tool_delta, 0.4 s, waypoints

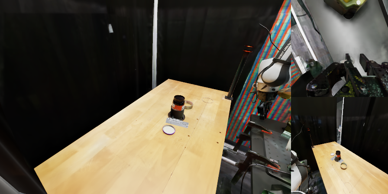R 717 464 565, 13 96 -25, -87 -1 -50, 27. Camera 470, 0 49 87, 100 0 0

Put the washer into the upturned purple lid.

R496494506501500500499
